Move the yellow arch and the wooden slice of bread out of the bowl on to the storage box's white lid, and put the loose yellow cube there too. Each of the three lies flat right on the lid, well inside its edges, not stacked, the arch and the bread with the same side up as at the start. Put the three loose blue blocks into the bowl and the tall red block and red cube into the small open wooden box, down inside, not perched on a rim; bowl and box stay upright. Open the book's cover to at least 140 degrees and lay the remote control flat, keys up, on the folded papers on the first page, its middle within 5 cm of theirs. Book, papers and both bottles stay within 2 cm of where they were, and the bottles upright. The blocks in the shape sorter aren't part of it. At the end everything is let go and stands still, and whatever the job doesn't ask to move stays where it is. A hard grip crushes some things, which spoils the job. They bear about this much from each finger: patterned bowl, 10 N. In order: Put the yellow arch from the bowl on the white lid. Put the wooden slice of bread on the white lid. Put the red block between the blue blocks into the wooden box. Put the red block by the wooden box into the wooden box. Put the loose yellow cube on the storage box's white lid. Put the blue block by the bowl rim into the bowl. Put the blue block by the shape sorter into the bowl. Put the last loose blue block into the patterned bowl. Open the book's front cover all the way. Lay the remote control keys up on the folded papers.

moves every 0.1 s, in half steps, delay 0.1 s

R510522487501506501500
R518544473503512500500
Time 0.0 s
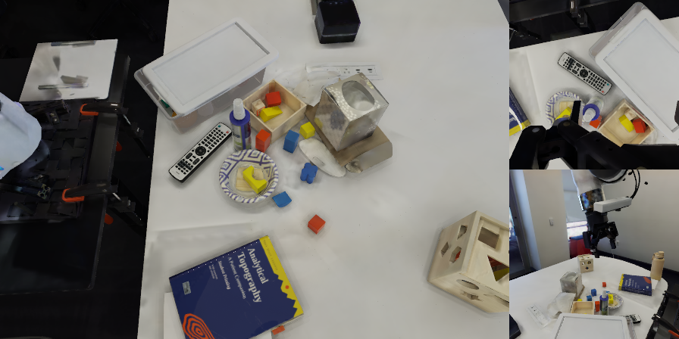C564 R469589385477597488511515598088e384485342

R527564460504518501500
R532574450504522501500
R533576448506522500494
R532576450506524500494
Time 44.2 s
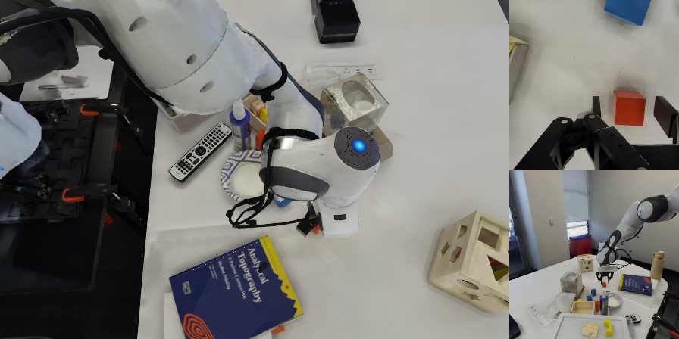C564 R535692304497600500567502574055e450549319

R518516495498500493500
R518514495498500493500
R518514495500500494500
R518514495
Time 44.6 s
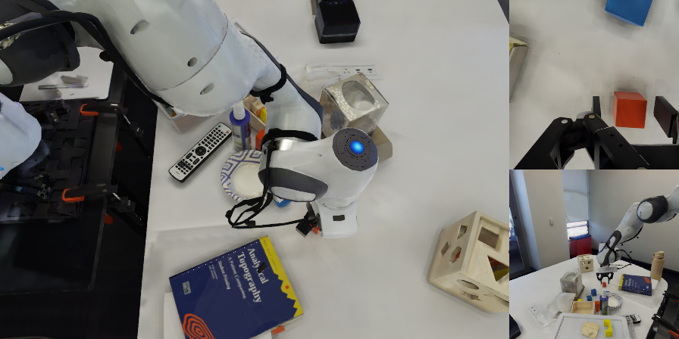C564 R535693304498600500567501574055e450550319

R515514495
R513510495
R510508496
R507502498
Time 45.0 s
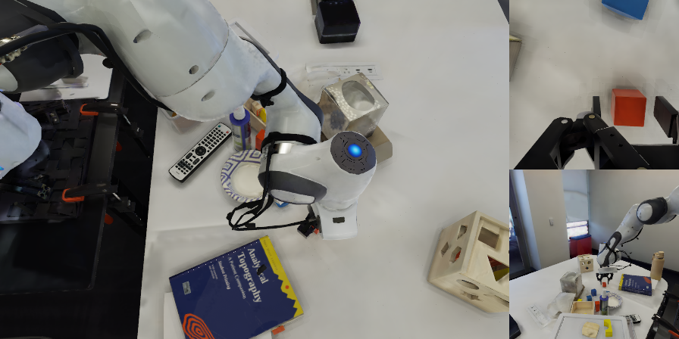C564 R537694304500600501567500574055e450551318

R504500498
hold
hold
R496498499
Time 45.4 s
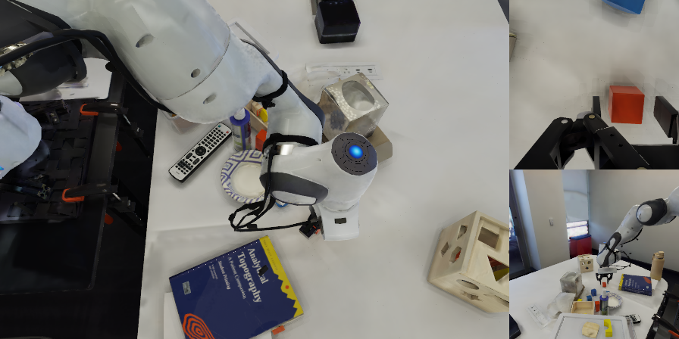C564 R538695304500600501567499574055e451552318

R496498499
R494498500
R496498502
R496498502
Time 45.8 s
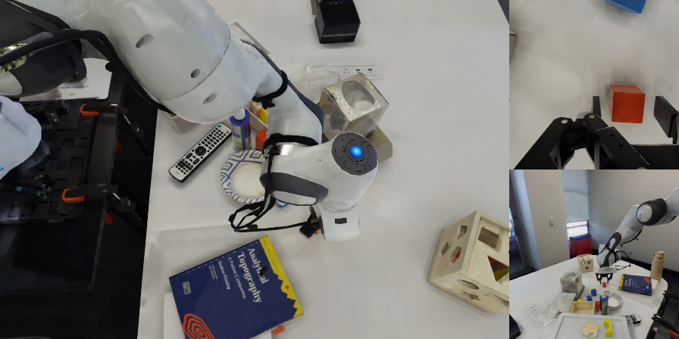C564 R538695304500600500567500574055e450552318

R496498502
R496498502
R496498502
R496498502
R496498502
R496498502
R496498502
R497498500499500501460
R497498500499500501460
R497498500499500501460
R499498499500500500460
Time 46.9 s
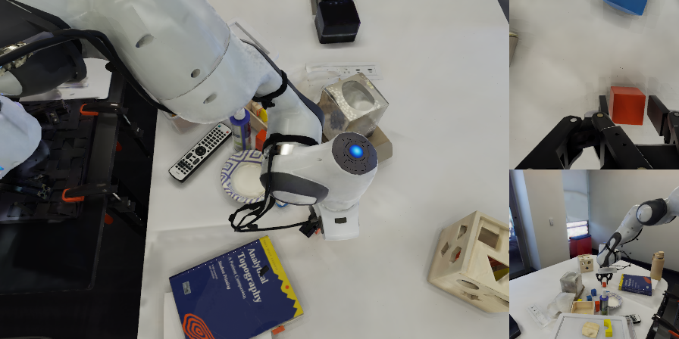C564 R537695304499600500567500575034e451552318

R500498500499500499466
R500498500499500499472
R500498500499500499472
R500498500499500499472
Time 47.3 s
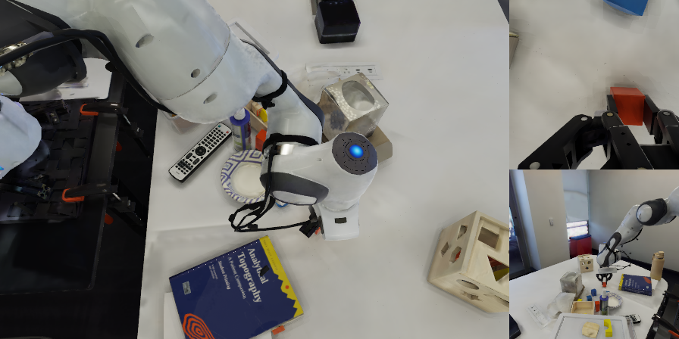C564 R537695304499600500566500575029e450551318

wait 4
R492460514
R484422526500502500490
R479398560
R476386591500504500490
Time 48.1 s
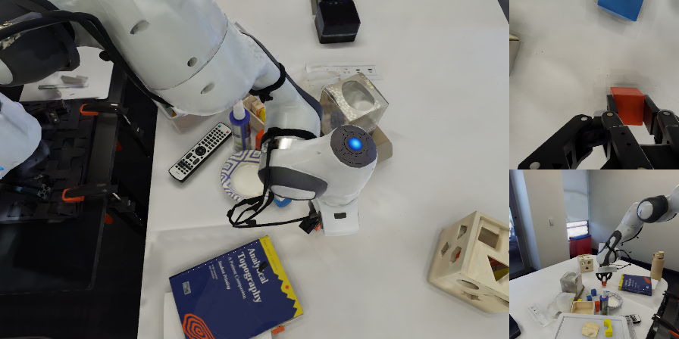C564 R537688307500600500566500575029e449545320

R470390615
R462398627501504501490
R460406625
R461410618500506503490
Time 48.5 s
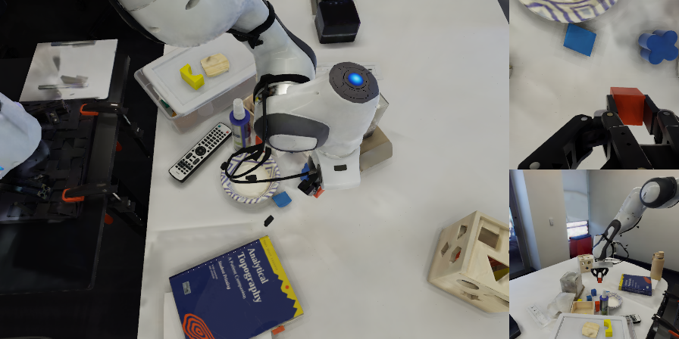C564 R535673325501600500567499574029e445531328

R465422603500506503490
R471432588500506503490
R472444576502506504490
R475452570502504504490
